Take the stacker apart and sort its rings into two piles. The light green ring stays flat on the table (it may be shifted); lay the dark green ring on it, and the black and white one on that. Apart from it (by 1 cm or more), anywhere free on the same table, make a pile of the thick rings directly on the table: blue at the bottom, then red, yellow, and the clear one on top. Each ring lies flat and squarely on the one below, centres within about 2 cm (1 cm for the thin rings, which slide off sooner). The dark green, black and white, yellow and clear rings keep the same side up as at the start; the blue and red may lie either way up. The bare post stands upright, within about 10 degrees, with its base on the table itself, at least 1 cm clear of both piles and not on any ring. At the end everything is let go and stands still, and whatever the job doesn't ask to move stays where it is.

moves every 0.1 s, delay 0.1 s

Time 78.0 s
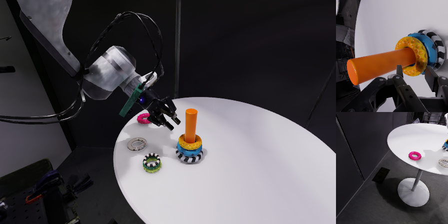C529 R509577359571562466443578526040e415455309

R502502500
R502501500
hold
hold
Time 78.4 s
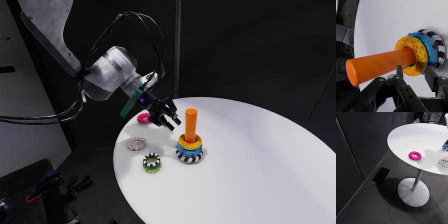C529 R510578359571563467443578526040e415455310

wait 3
R504506498
R508512496
R512520494
R513523493
R513523494
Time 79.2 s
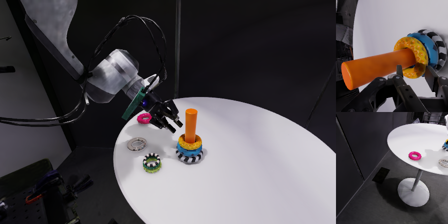C529 R512581358571563467443578526040e417456310

R510516497
R506513499
R503511501
R502510501
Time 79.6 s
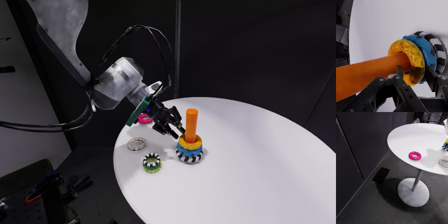C529 R514587357570563467443578526040e420459313

R502510500
R502509500
R502509500
R502509500
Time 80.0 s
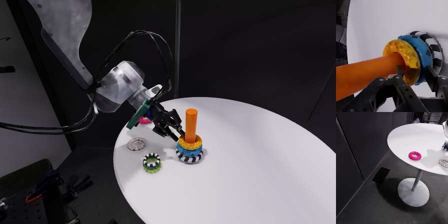C529 R514590357570563467443578526040e421461314

R502507500
R502504500
hold
hold
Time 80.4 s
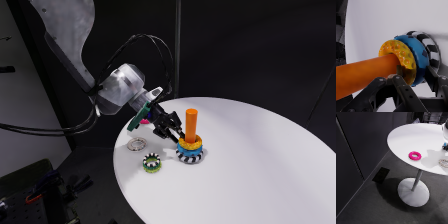C529 R514592357570563467443578526041e422462315

hold
hold
R503498498500501500460
R504497497500501500460
R504497497500500500463
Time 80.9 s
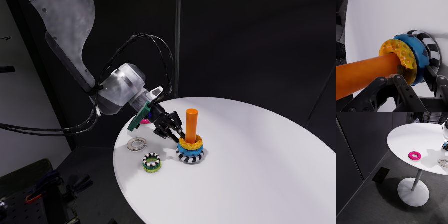C529 R515591357571563467443578527033e422462315

R500501496499500501472
R497502497499500501476
R497502497499500501476
R497502497499500501476
R497502497
R497502497
R497502497
R497502497
R497502497
R497502497
R497502497
R497502497
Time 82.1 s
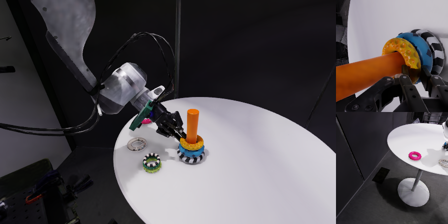C529 R517590357571562467444578527024e422462315

R496495497
R496487497
R495471497
R495455497
R495435498
